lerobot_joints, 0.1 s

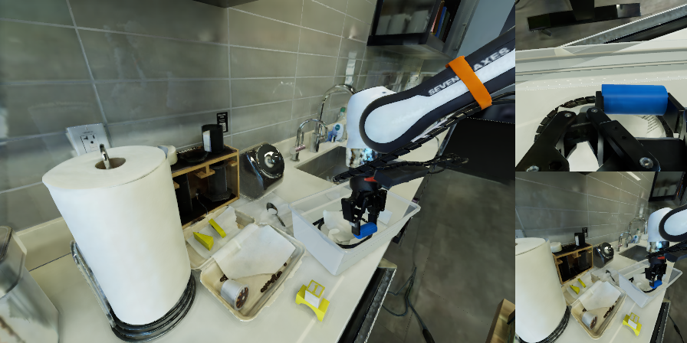R joints 23 -3 -20 -138 3 119 10, 404 36 79, -28 6 -96, 15 99 1, 60. Camera 235 512 453, 72 -52 -46, -58 -82 3
{"j1.pos": 23.3, "j2.pos": -3.1, "j3.pos": -20.3, "j4.pos": -138.1, "j5.pos": 2.7, "j6.pos": 118.9, "j7.pos": 9.9, "grip.pos": 68}

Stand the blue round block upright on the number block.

{"j1.pos": 23.7, "j2.pos": -11.3, "j3.pos": -17.7, "j4.pos": -135.6, "j5.pos": 2.7, "j6.pos": 110.3, "j7.pos": 23.2, "grip.pos": 23}
